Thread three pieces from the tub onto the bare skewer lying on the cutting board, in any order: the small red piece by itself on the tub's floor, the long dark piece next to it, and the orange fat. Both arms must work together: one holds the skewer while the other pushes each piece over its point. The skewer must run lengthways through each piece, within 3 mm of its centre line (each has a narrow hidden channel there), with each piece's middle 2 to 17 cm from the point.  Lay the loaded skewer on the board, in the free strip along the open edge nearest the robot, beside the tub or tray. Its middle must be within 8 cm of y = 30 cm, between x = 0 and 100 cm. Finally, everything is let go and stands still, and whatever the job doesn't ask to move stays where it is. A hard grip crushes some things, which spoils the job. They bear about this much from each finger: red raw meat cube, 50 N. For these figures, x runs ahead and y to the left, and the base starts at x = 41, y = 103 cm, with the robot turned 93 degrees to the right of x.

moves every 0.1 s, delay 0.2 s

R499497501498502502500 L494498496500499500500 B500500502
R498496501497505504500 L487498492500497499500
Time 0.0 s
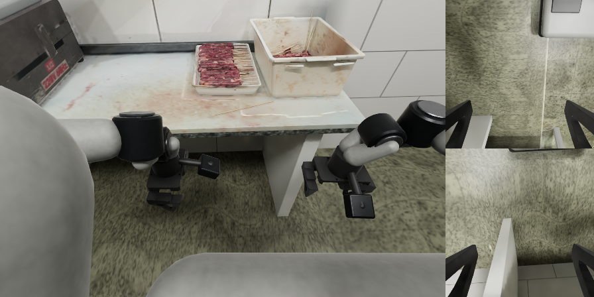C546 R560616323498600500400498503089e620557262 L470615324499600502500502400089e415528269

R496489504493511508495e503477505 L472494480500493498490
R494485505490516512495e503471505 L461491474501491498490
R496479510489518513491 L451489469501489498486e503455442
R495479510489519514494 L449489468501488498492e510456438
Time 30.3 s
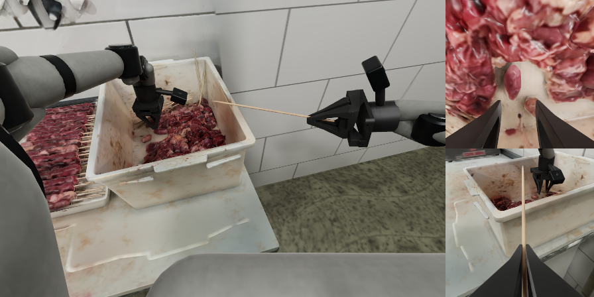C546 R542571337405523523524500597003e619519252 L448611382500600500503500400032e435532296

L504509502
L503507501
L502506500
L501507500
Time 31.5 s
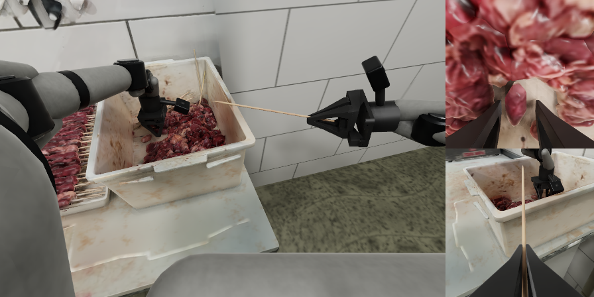C546 R542571337405523523524500597003e619519252 L449620383500600500503500400032e437537298

L501500500500501500494
L501500500500501500494
L501500500500501500488
L501500500499501500488
L501500500499501500488
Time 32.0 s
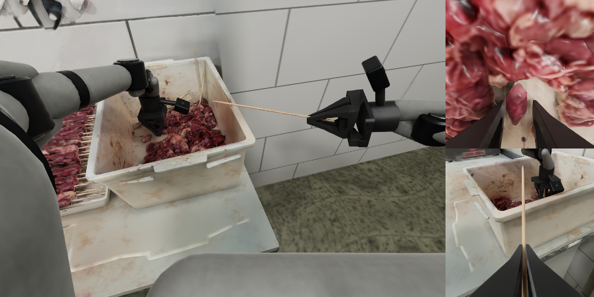C546 R542571337405523523524500597003e619519252 L449620383500600500502500400025e437537298

L501500499500500500489
L501499500500500500489
L500500499499500500494
L499500499499500500494
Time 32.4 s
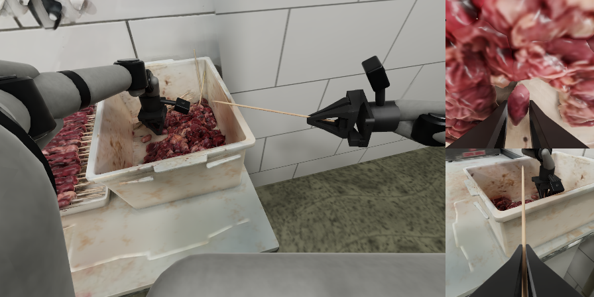C546 R542571337405523523524500597003e619519252 L449620383500600500502500400020e438537299

L500493499500500500494
L501486500500500500504
L503473500
L502463500
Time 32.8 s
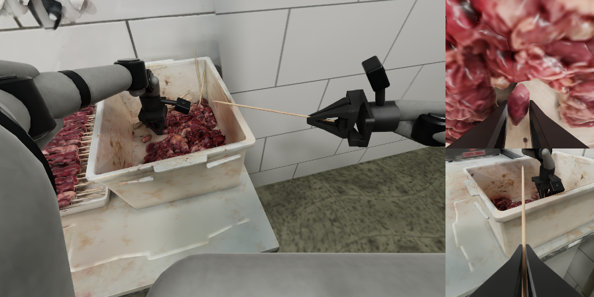C546 R542571337405523523524500597003e619519252 L450619383501600500501500400020e438536298

L503452498500502501500
L504445497500504502500
L507444493500504502500
L509446490501503502500
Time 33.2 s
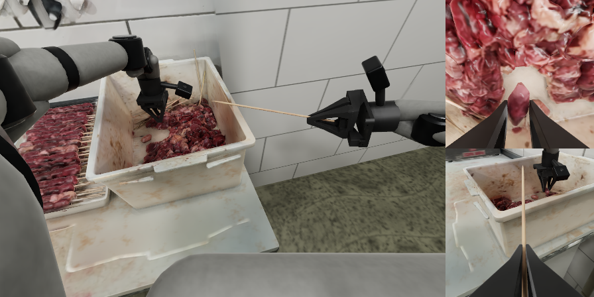C546 R542571337405523523524500597003e619519252 L452604383501600500499500400020e436528296

L513454481500503502500
L515460475500504502500
L519466467500504501500
L521470463500504501500
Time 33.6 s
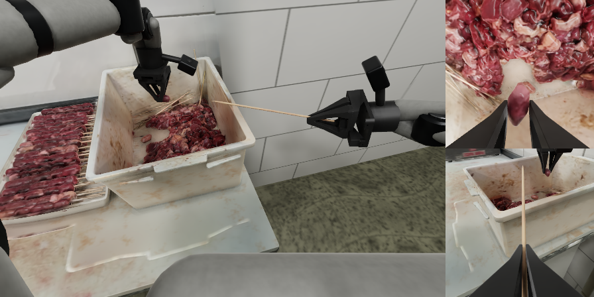C546 R542571337405523523524500597003e619519252 L458584378499600501492501400020e434517291

L523473459500504502500
L524474458500503502500
L525479464500503502500
L525484472e505480486
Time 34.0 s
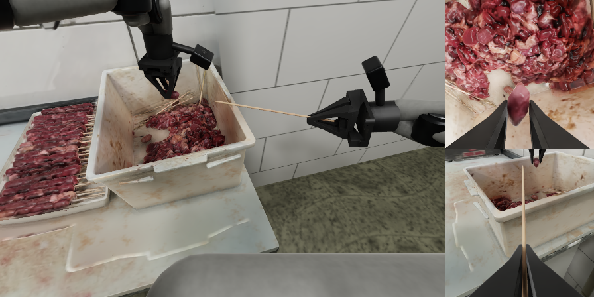C546 R542571337405523523524500597003e619519252 L469573363497600501485501401020e431508282

L524493481e509486495
L525497490
L521499496
L514501497
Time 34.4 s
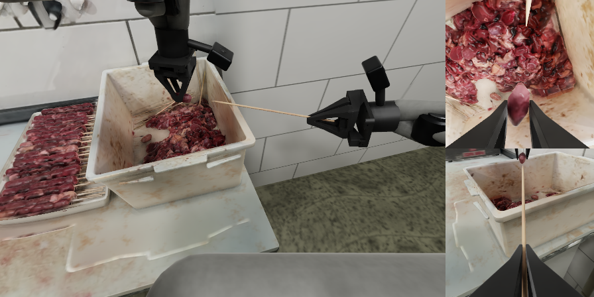C546 R542571337405523523524500597003e619519252 L478568352496600500485500401020e432501277

L505500499
L503500499
hold
hold
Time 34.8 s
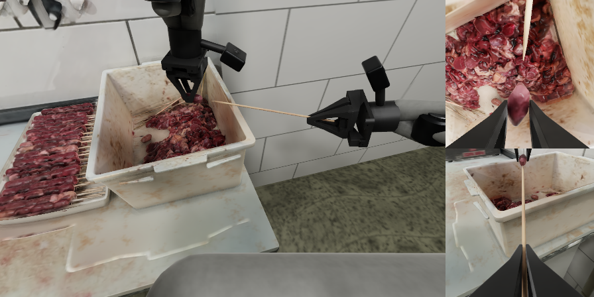C546 R542571337405523523524500597003e619519252 L482567351496600500484500401020e434501279

hold
L503500499
L505500499500498500500
L507500498500496500500
L508500498501496500500
L508499498501497500500
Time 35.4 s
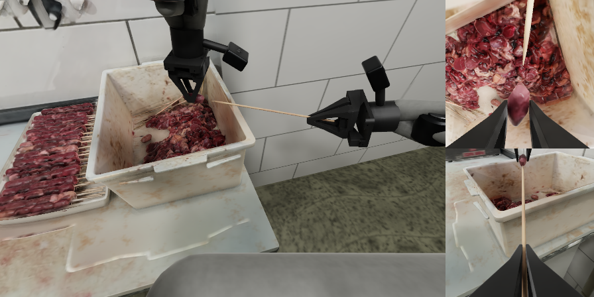C546 R542571337405523523524500597003e619519252 L484567351496600500486500401020e435501279

L508499498500497500500
L509499499
L511499499
L510500499e508495502
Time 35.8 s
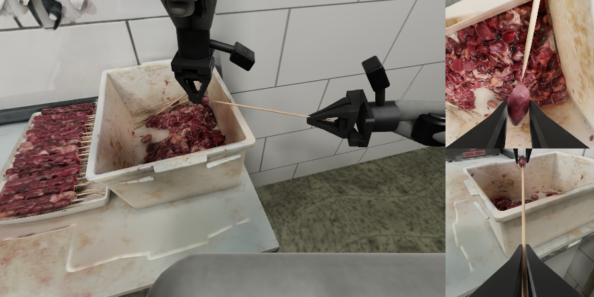C546 R542571337405523523524500597003e619519252 L487567350496600500491500400020e436500281

L510500498e508495502
L512499498
L513500499
L519500497
